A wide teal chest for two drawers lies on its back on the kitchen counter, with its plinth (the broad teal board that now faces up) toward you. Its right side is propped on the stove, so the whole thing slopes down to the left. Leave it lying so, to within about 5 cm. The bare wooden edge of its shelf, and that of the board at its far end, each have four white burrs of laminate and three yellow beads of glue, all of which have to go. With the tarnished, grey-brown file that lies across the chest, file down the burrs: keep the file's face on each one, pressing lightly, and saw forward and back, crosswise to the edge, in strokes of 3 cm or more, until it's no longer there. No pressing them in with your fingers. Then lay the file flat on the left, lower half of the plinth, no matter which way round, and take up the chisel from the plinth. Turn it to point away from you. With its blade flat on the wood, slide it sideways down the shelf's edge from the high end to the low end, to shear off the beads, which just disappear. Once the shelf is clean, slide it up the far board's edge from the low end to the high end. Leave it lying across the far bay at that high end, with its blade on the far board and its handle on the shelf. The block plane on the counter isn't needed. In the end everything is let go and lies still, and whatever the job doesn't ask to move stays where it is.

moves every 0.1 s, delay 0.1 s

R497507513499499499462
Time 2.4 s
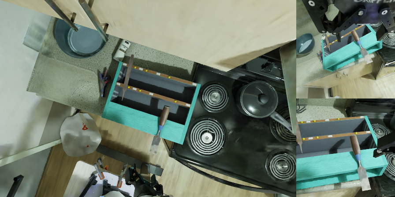C587 R494699191492593535420473553087e433647068

R494513525499497497462
R492520538498496496466
R491524545497496496476
R491525548497497496486
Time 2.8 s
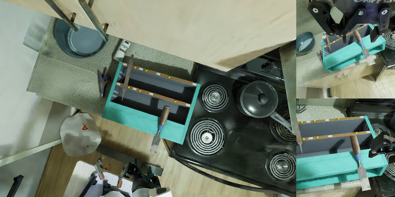C587 R491703198494594533417477550054e435645072

R495517536498498497500
R495515536498498497500
R495513537498498497500
R494514543498498497500
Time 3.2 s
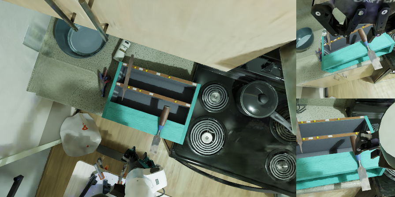C587 R489710208496595531414481548049e439641080

R495510535498498498500
R495513538498498497500
R496514540498498497500
R495516545498498496500
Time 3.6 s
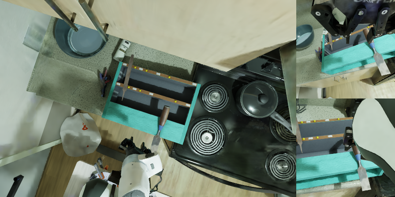C587 R486714217498596529412484545049e442638089

R497512536498498497500
R497513538498498496500
R498514541497498496500
R496516545497497495500
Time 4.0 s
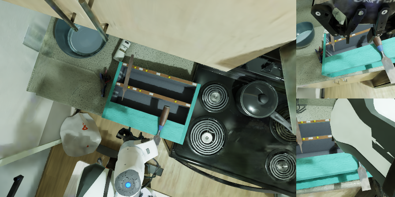C587 R484720227499596527410487542049e445635099

R497512537498498496500
R497514539498498496500
R498514541498498495500
R497516546498497495500
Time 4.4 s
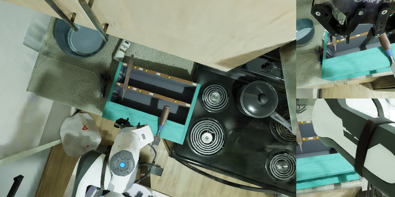C587 R482725237502597525409491540049e447635109

R497512537498498496500
R497514540498498496500
R497515542498498495500
R496517547498497495500
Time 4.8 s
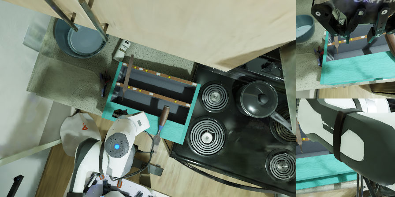C587 R480730246504597523407496537049e450635120

R496513538498498496500
R496514540498498496500
R497515543498498496500
R496516548499497495500
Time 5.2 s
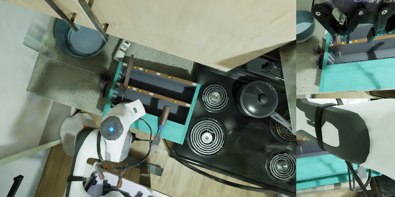C587 R478735256507598521406500534049e452637130

R497513539499498496500
R496515541499498496500
R496516543499498496500
R495517548498497495500
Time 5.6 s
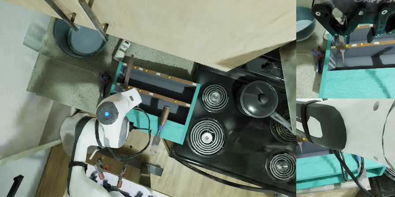C587 R475740265510598520405504530049e454641140

R496513539499498496500
R496514540498498496500
R496515542498498496500
R496515543497498496500
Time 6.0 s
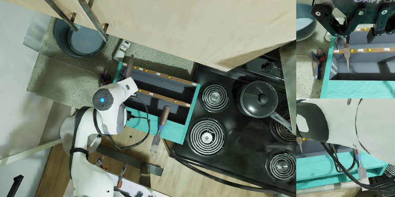C587 R473745276512597520404507527049e455646150

R497513536497498496500
R498512533497499496500
R499509529497499496500
R500507526497500497500
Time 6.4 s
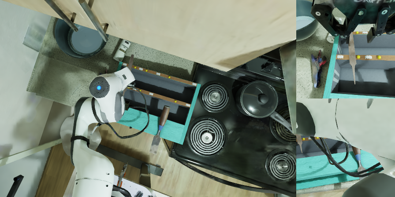C587 R471750285514597519403510523049e456651159

R500505523497500497500
R501504519498500497500
R502503516498500497500
R502502514498500497500
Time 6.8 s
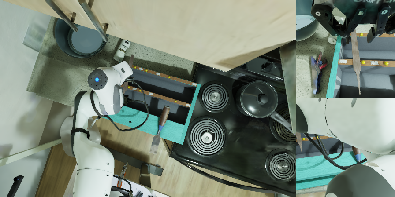C587 R470753290515597518403511522049e456656164

R503501513498501497500
R503501512498501497500
R503501512498501497500
R503500509498501497500
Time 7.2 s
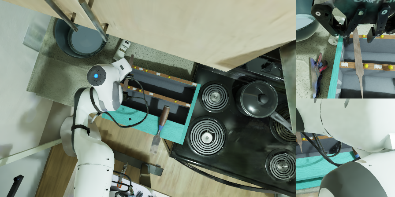C587 R469754293516597517403512521049e455658167

R504499506498501497500
R504497504499501497500
R505496502
R505496502
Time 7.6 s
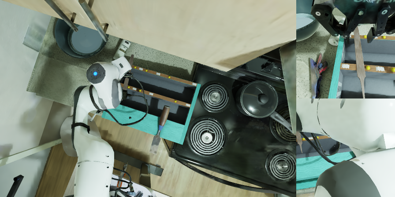C587 R469754294516597517403513520049e455659168

R505496502
R504497501
R502498501
hold
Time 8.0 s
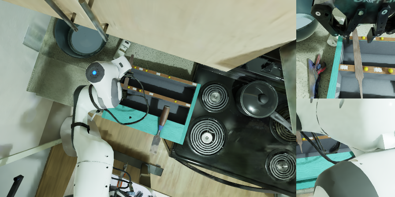C587 R470753295518597516403515521049e455660168

hold
hold
hold
hold
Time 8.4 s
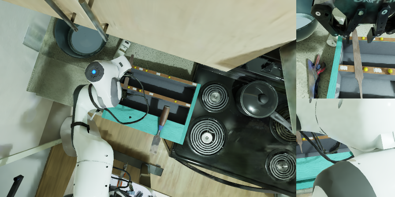C587 R470754295519597516404515522049e455661169

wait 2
R502510500
R504521501
R505529502
R505533504
R504530506
R504525506
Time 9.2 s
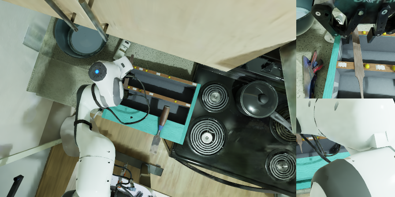C587 R472762294519597514404516522049e455663171

R503519506
R502514505
R501508505502500501482
R500504504502500501482
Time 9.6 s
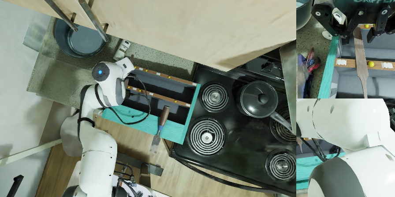C587 R473767295519597513404516522046e456665173

R500501505503500501486
R500500505
R500500505
R500500504
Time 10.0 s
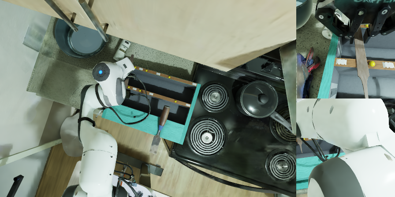C587 R473767295519597514404515522031e456665173

R500501503
hold
hold
R500501498
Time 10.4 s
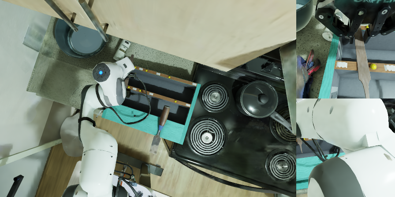C587 R473767297519597516404515522031e456666173

R500501497
R499500497499500501468
R499499497499500500468
R498499498500499500472
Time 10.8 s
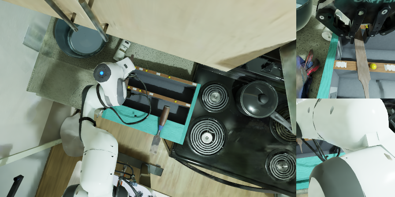C587 R473768296518597516404515522022e456666173

R498499498500499500478
R498499498500499500478
R498499498500499500478
R498499498
R498499498
R499499498
R499499498
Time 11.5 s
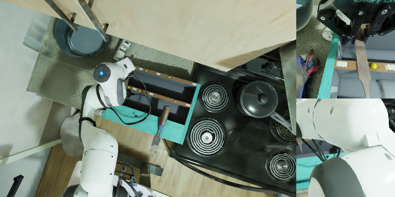C587 R473768296518597516403514522022e456665173

R499490499
R498481501
R492475506500503500490
R487471510500506500490
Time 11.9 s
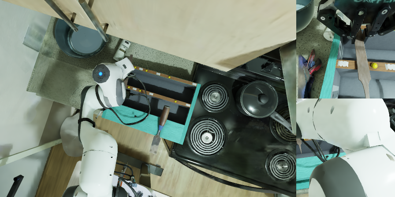C587 R471766296518597517403514521022e456665173

R488481510499507500490
R490492509499507500490
R494501508499506500490
R498507508499506500490
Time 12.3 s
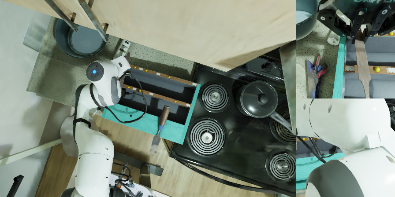C587 R467762298518597517404514525022e454664172

R500509509499505499490
R500510510499505499490
R501508511499505499490
R502505511500504499490
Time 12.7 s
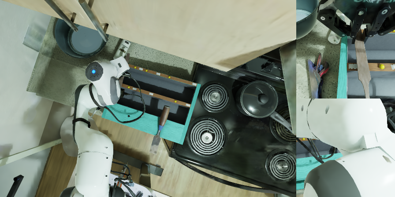C587 R466764297518597516405513527022e454665173

R503502511500503499490
R504500511500503499490
R504500511500503499490
R503500511500503499490
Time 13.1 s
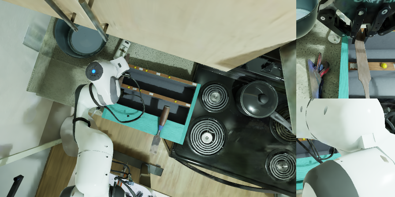C587 R467765298518597516405513528022e454666174

R502500510
R501498509
R500496507
R500495504
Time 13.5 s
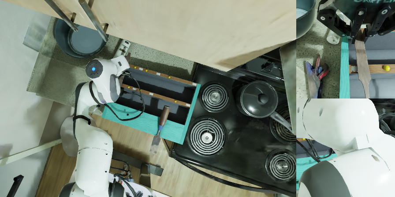C587 R467766300520597515406514530022e453668175

R501495501
R501497499
R500499498
R500500498
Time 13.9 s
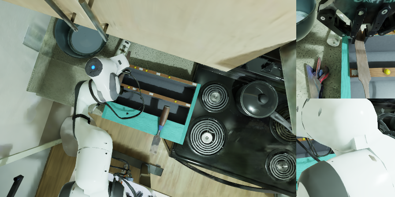C587 R467765301520597516406514531022e453668176

R500500498
R500500498
R500500498
R500500498
R500500498
R500500498
R500500498
R500500498
R500500498
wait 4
R500503499
R501508499
R498510487
R495511477
